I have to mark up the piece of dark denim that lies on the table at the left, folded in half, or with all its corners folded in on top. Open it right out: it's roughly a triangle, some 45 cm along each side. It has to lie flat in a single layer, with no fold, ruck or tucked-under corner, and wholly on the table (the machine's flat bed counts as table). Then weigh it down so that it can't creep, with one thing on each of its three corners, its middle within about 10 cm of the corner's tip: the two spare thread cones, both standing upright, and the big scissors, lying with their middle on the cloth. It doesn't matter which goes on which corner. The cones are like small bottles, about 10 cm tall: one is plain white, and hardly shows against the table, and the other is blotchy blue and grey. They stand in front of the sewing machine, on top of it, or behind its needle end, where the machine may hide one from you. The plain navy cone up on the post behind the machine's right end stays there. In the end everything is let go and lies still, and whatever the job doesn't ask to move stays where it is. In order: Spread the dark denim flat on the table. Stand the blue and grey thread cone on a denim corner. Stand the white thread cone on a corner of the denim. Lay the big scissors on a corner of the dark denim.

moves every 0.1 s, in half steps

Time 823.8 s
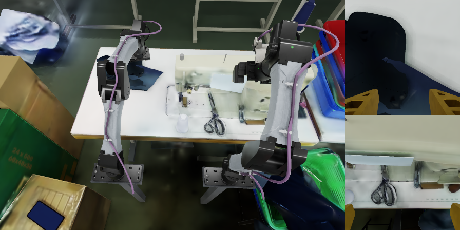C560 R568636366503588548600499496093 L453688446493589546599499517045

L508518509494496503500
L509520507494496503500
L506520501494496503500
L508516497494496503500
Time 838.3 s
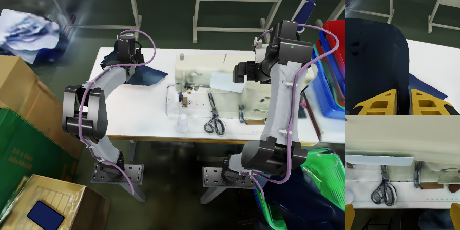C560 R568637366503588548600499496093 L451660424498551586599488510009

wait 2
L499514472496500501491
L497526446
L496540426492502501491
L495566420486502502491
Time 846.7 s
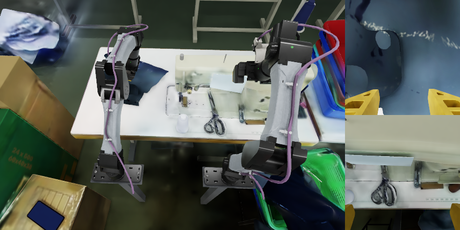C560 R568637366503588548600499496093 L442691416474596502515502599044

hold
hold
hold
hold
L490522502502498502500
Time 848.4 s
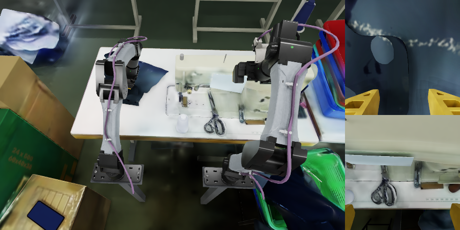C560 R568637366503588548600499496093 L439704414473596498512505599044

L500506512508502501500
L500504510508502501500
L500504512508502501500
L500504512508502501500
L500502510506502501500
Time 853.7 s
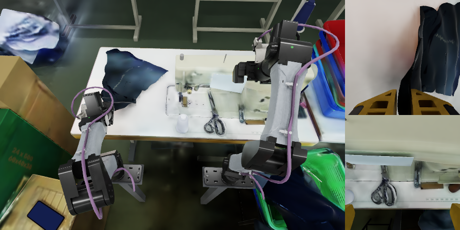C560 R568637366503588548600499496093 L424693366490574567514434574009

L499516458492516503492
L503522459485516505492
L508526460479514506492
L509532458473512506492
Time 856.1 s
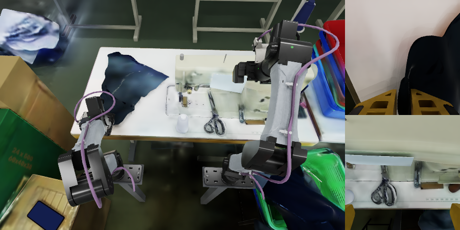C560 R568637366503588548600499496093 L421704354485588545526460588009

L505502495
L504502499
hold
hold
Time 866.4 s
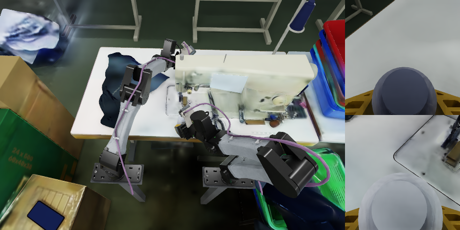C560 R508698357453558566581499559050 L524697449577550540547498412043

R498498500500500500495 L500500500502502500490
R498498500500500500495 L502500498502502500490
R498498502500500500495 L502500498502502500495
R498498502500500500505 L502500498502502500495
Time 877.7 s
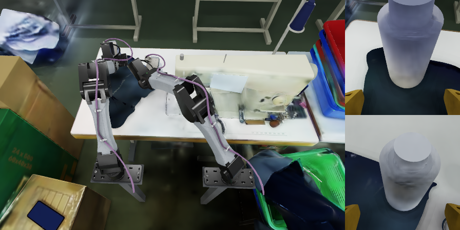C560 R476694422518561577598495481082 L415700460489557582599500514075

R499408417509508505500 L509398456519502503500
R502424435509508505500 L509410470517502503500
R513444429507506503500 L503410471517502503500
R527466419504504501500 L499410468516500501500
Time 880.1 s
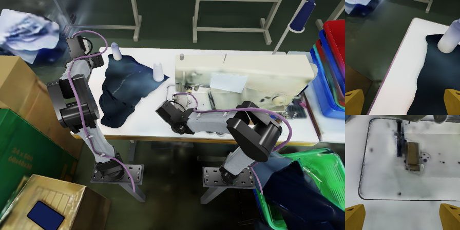C560 R508695368508567574600493495070 L396669423475563573595500533075

R578494491504490510500 L472448440493490495500
R554490495506490509500 L478448453497492496500
R548488498506488509500 L480440455498492498500
R554492497504486510500 L480436453500492498500
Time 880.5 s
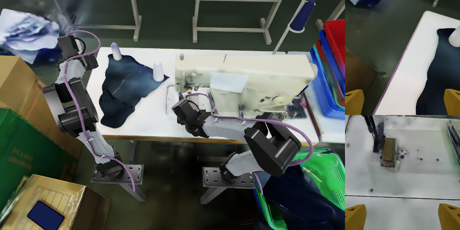C560 R520696367506569572600494498069 L391667416472567569593500538075

R574494496503488508500 L473430444497490496500
R552492498505488507500 L478434453500492498500
R544494499505484507495 L478434455500494498500
R550498498505482507495 L482440450498494498500
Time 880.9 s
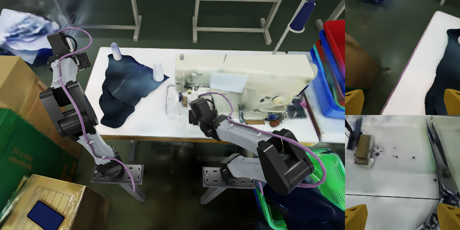C560 R533696366504571571600495499065 L385662410469569565590500543075

R564498496505484507495 L477440445495494497500
R544494497507484507500 L484442452
R528494497507480505500 L491442459500498498500
R522500496505480505500 L500448462
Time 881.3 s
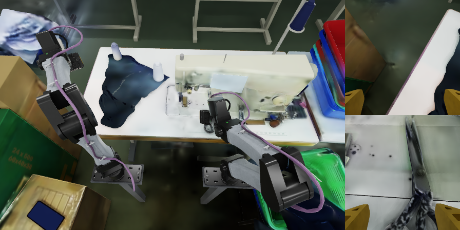C560 R543696366502571570600497501062 L380658404466572561588501548075

R526500496505484505500 L500450465500500498500
R519498495505484505500 L501450467
R511498494507484503500 L504450473
R507500493505486503500 L504452475504502499500
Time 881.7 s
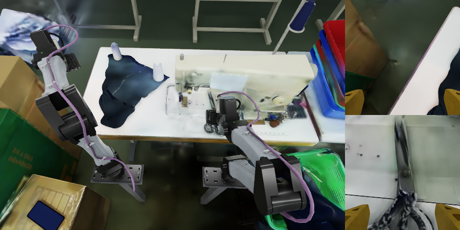C560 R549696367499571570600498504062 L378656400466574558587501550075

R505502491505488503500 L507454479
R507502491505490503500 L507452481
R507502491505490503500 L507454481506502499500
R509504490505492503500 L507452481
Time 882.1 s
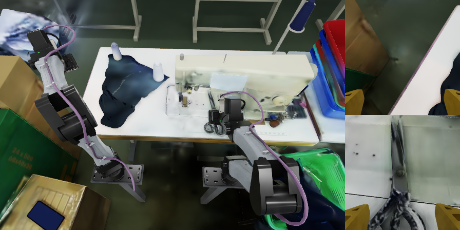C560 R552696367498571570600498506062 L377656399465575557586501551075

R502504489505492503500 L510452484506504501500
R496504490505492503500 L512454486506504501500
R490502491505494503500 L513458490506504501500
R490500491505494503500 L513458490506504501500
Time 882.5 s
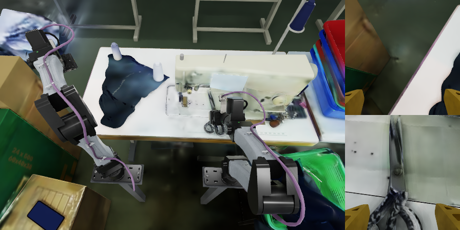C560 R552696366496572570600498507062 L376655398465575556586501551075

R492500491505496503500 L513458490508504501500
R493500493505496503500 L513460490508504501500
R495500495 L511464492506504501500
R496500499 L508474497
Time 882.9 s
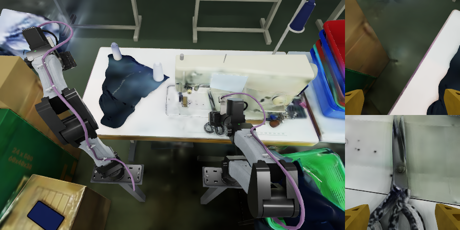C560 R551697365494571570600499509062 L377650397465573559586501550075

L504492501
R500496502 L502506500
R501496504 L502510500
R501496504 L500508500
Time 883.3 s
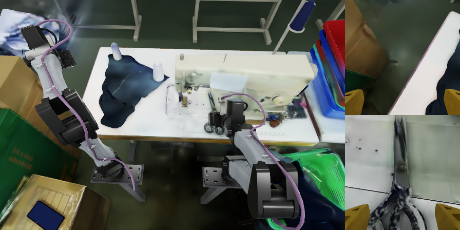C560 R551697365494571570600499509062 L378649397466573560587500550075

R501496504 L498508500
R501496504 L498508500
R501496504 L498508500
R501496504 L498506500
R501496504 L498506500
R501498504 L500506500
L500506502
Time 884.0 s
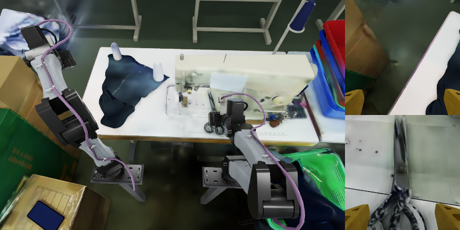C560 R551697365494570571600499509062 L378649397466573560587500550075

L500506502
L500506502
L500506502
L500506500
R498520523496504499500 L500506502
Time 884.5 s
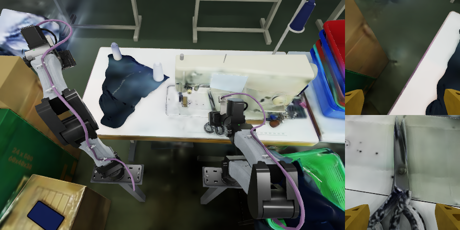C560 R551696366494570571600499509062 L378649397466573560587500550075

R491538546494506499500 L500506500
R490546560492508499500 L500506500
R492540552500508500500 L500506502
R496518551514508500500 L500504502
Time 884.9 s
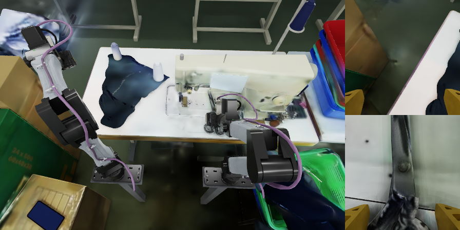C560 R550708370495577564600500508062 L378649397466573559587500550075

R500514536516506499500 L498502502
R500516522512504498500
R500508512508504499460
R501506506504504499460
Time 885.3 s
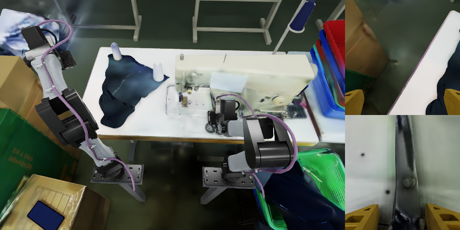C560 R550709374496572570600500506038 L378649397466573559587500550075

R502508500500502498460
R501514492493500497468
R501514492493500497468
R501514492493502497468
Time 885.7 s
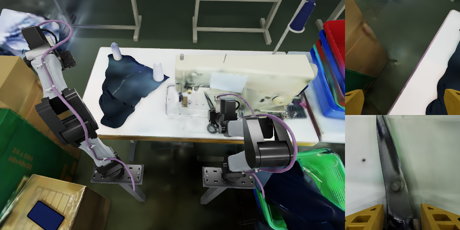C560 R550708374496570571600501506033 L378650397466573559587500550075

R501490482493502497490
R501464469493502497490
R502440461493500497490
R500420464
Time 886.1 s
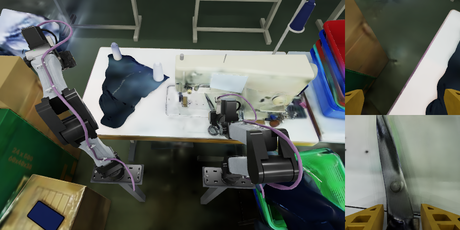C560 R550705369497573568600499505033 L378650397466573559587500550075

R497436482
R496452499
R496464511
R497462517506500501490
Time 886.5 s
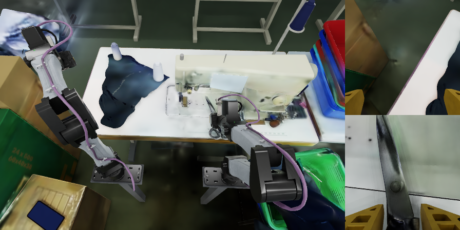C560 R550704365497577564600499506033 L378650397466573559587500550075

R496456525512500502490
R497452529514500502490
R497454529514500502490
R497466521512500502490
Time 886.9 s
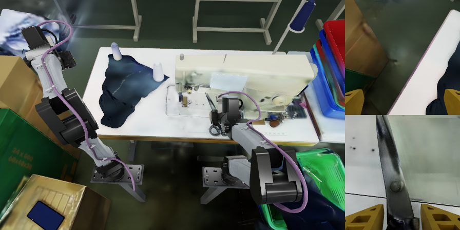C560 R550699368497574567600499506033 L378650397466573559587500550075

R497484509506500501490
hold
hold
hold
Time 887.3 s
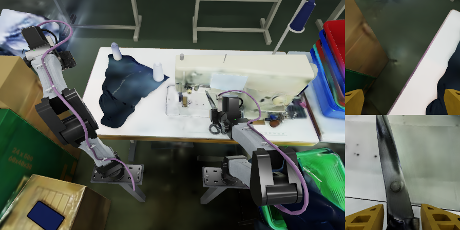C560 R550698368497573568600499506033 L378650397466573559587500550075

hold
R497500470500492500490
R492498440500484500490
R488502413498476500490
R484524417490476500490
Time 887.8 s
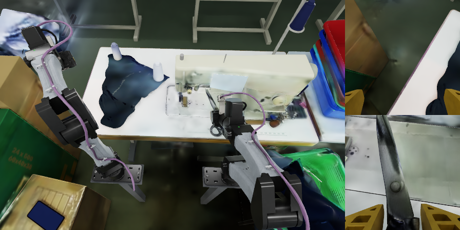C560 R549691363493566574599498510033 L378650397466573559587500550075

R483542408482472499490
R482548400479470497490
R478542388482466499490
R479538410484472499490
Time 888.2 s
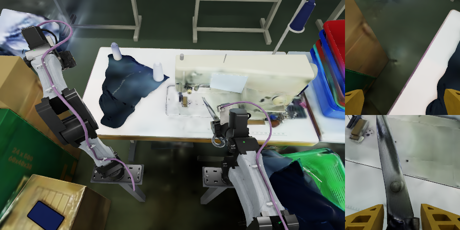C560 R547690352486565575598497521033 L378650397466573559587500550075

R460544417478468500490
R442550418476462500490
R430542416480458499490
R423534436482458499490
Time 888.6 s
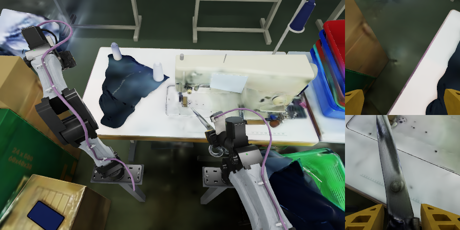C560 R537691342471567568591497542033 L378650397466573559587500550075

R424532460483464497490
R446532480483478495490
R446520503491484495490
R435502527500484502490
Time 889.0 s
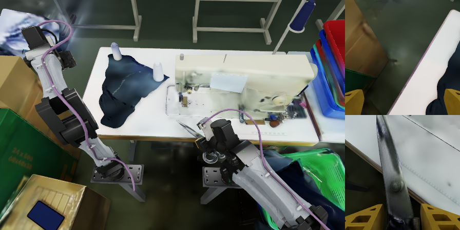C560 R527696336462575554581499558033 L378650397466573559587500550075

R417492538507480505490
R433486535509484507490
R426474543512484510490
R417466550514482514490
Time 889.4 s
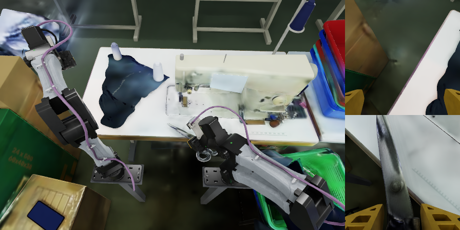C560 R519699338459578548575499566033 L378649397466573559587500550075

R400462555514476514490
R416468544512480512490
R411466541512476514490
R405464540512472514490
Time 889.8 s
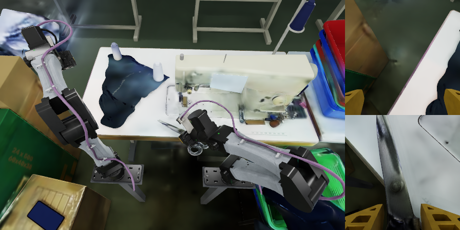C560 R509698344455577545570499571033 L378649397466573559587500550075

R391472542510466513490
R412476533510472513490
R412476531510470513490
R408478529508468511490
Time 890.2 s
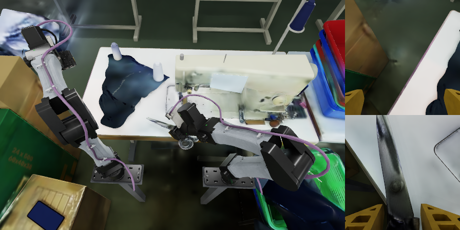C560 R497697349450576541562499579033 L378649397466573559587500550075

R394482532506464509490
R413482524506470511490
R414482522506470511490
R412486520504468510490
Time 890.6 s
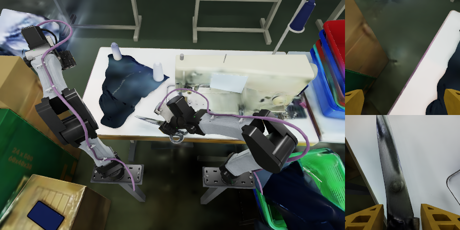C560 R485695354445575535553499585033 L378649397466573559587500550075

R399492525503464508490
R418492518503468508490
R417492516503468508490
R415494516501466508490
